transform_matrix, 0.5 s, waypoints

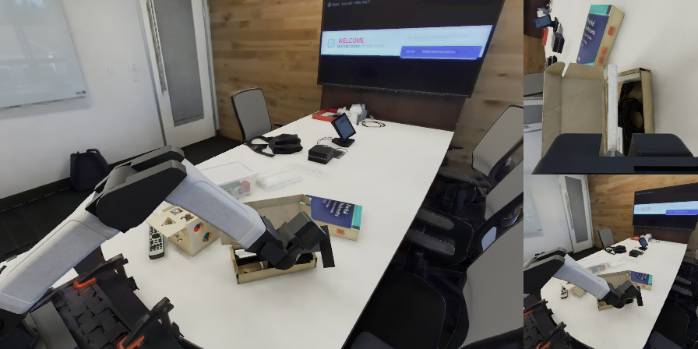R 516 -184 147, 76 29 -58, -40 -49 -78, 3. Camera 66 -485 652, 70 55 -46, 62 -78 -1
matrix: 0.509 -0.402 0.761 0.516 -0.823 -0.486 0.294 -0.184 0.252 -0.776 -0.578 0.147; gripper: 0.003

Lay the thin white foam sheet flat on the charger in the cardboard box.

matrix: 0.502 -0.361 0.786 0.536 -0.820 -0.488 0.299 -0.182 0.276 -0.795 -0.540 0.161; gripper: 0.000
